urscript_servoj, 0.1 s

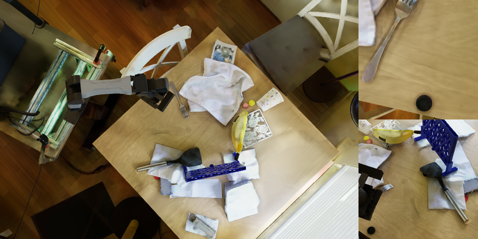R joints 34 112 98 -65 7 41, 312 224 146, 23 2 -97, -12 -99 -4, 54. Camera 531 114 1462, -3 4 -100, 88 47 0
servoj([0.5989, 1.9464, 1.7085, -1.1375, 0.1139, 0.7153])
rq_move(68)

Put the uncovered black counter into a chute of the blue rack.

servoj([0.5951, 2.0389, 1.7192, -1.2218, 0.0475, 0.7637])
rq_move(69)
